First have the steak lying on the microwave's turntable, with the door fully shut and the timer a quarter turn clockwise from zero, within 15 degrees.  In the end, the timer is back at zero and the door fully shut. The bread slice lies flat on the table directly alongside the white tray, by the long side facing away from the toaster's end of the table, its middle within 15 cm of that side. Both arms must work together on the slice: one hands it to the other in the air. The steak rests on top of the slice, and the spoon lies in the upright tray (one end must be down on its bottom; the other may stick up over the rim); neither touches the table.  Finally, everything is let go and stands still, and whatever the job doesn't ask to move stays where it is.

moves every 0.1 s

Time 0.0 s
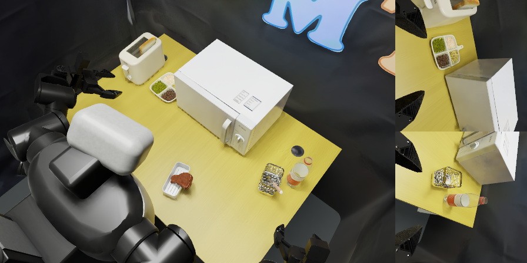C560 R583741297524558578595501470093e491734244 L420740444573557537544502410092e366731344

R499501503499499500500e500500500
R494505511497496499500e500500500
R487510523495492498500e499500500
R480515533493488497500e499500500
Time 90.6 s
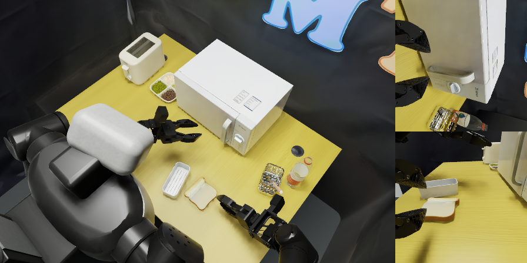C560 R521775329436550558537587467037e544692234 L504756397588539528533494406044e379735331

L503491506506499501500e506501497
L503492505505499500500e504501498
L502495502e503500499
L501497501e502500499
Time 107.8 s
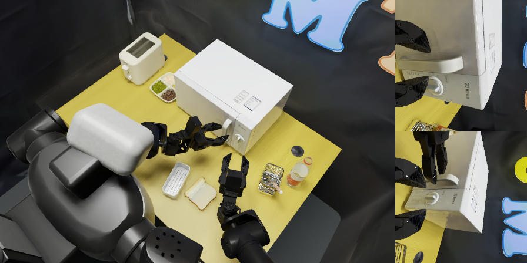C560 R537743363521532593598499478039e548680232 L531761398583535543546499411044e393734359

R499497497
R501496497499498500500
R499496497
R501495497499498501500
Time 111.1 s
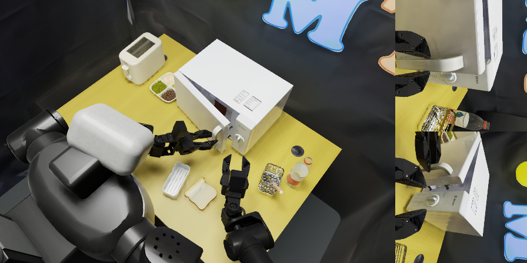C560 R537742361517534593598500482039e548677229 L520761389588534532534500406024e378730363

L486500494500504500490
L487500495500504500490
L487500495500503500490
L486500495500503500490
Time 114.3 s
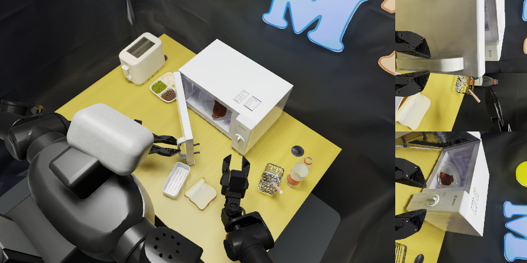C560 R537742361517534593598500482039e548677229 L484761378594534500500500400023e344703373

L497500501
L497500501499501500490
L496500501
L495500501500501500490
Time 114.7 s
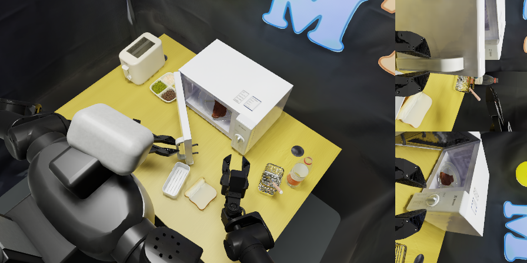C560 R537742361517534593598500482039e548677229 L482761378594534499499500400023e343701373

L495500501
L495500501500501500490
L495500501
L496500501500502500490
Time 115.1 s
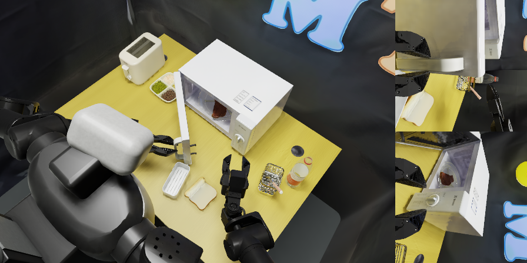C560 R537742361517534593598500482039e548677229 L481761378594534498497500400023e342699374

L498500501
hold
hold
hold
R500505503499499500500e501502504
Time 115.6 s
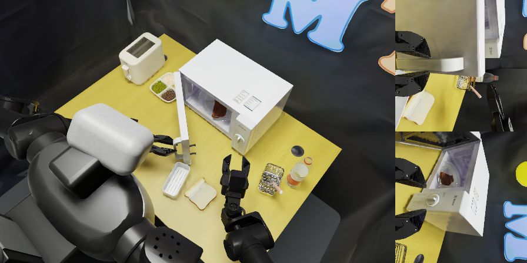C560 R537742361517534593598500482039e548677230 L480761378594534496496500400023e342699374

R498516513497498500500e504508516
R495529527495497499500e507518532
R490537539495496499500e507525545
R485543546494496500500e504530554
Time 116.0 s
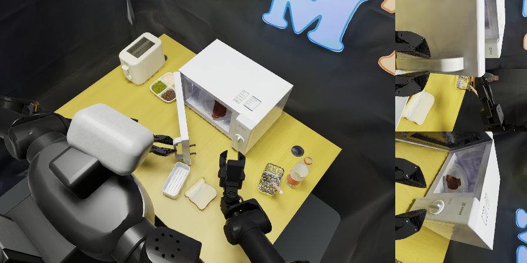C560 R535752370513539591599499486039e550683240 L480761378594534496496500400023e342699374

R479544550494497501500e498531558
R475537551495497501500e493530557
R473532546495497501500e489525551
R477523537497498502500e488519540
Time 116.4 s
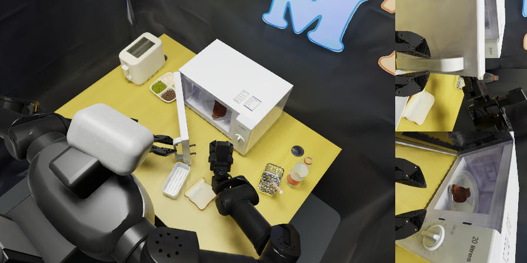C560 R524768392508547588600499492039e548695264 L480761378594534496496500400023e342699374

R484513523e491512525
R494507508e496506510
R499503501
R501502499
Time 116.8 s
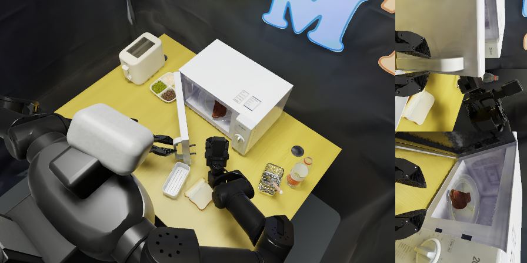C560 R521770396507547588600500492039e546697269 L480761378594534496496500400023e342699374

R501502500
hold
hold
hold
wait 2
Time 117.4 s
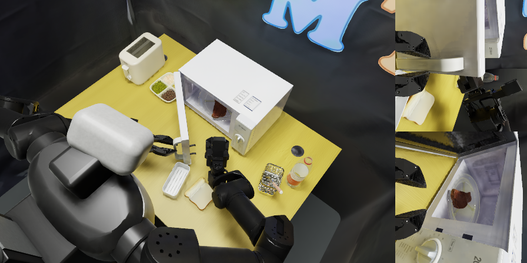C560 R521771396507548588600500492039e546697269 L480761378594534496496500400023e342699374

R497502505499500500538
R494503510499499500538
R493502513500498500529
R495502514500498499511
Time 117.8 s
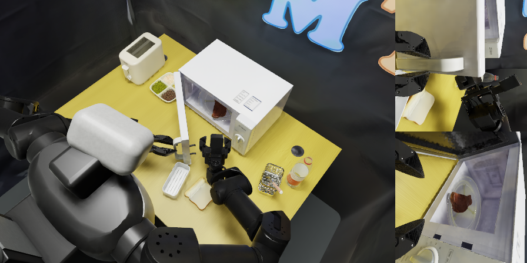C560 R519773400505549587600500494076e545698273 L480761378594534496496500400023e342699374

R498501509
R497499510
R497501512501499500500
R494500515
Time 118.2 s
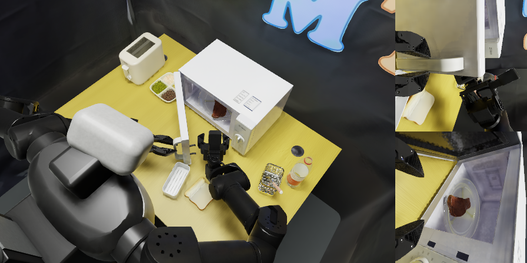C560 R517773404504548587600500495077e543699277 L480761378594534496496500400023e342699374

R496502513
R496501509
R498501509500499500500
R499501512
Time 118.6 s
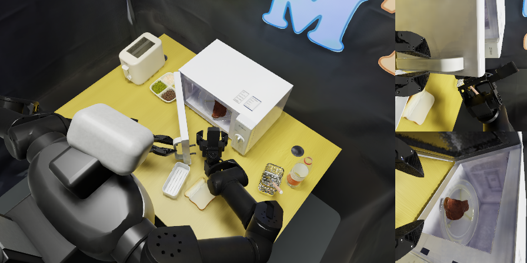C560 R516774408504548588600500496077e542700280 L480761378594534496496500400023e342699374

R500500515
R500498516
R500498511
R501498511
